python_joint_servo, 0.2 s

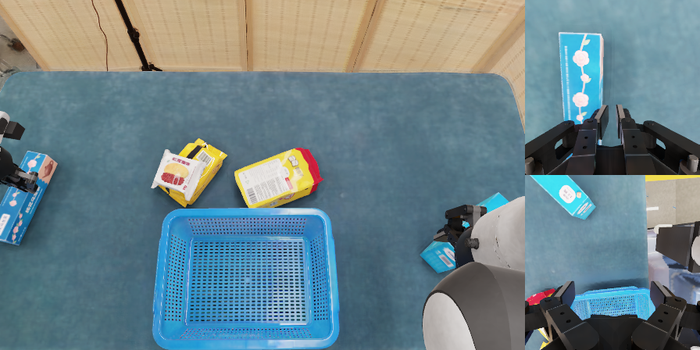R joints 0 -41 0 -154 0 114 46, 332 -248 318, 1 1 -100, -100 1 -1, 85. L joints 22 20 10 -128 -7 147 -4, 464 539 89, 0 -1 -100, -7 -100 1, 12. Camera 230 0 860, 38 4 -93, 10 -99 0
right.servo_j([0.008, -0.712, -0.008, -2.685, -0.004, 1.984, 0.802])
right.gripper.move(0.085)
left.servo_j([0.385, 0.341, 0.167, -2.234, -0.120, 2.567, -0.069])
left.gripper.move(0.012)

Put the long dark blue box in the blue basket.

left.servo_j([0.390, 0.317, 0.186, -2.218, -0.099, 2.524, -0.055])
left.gripper.move(0.053)
